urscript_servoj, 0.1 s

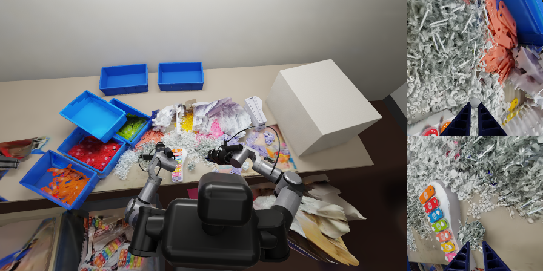R joints -55 -45 58 -94 -72 44 -18, 422 12 111, 29 59 -76, -26 -71 -65, 15. L joints -18 26 -10 -108 -3 82 -35, 477 317 109, 58 34 -74, 75 12 65, 10. Camera -49 38 1284, 48 0 -88, 4 -100 2
servoj([-0.9634, -0.7824, 1.0074, -1.6402, -1.2645, 0.7657, -0.3213]) # right
rq_move(218) # right
servoj([-0.3196, 0.4497, -0.1801, -1.8835, -0.0566, 1.4241, -0.6156]) # left
rq_move(231) # left

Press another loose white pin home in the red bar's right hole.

servoj([-0.9790, -0.7785, 0.9682, -1.5875, -1.3076, 0.8455, -0.2209]) # right
rq_move(215) # right
servoj([-0.3403, 0.4684, -0.2718, -1.8798, -0.1067, 1.4150, -0.5505]) # left
rq_move(255) # left
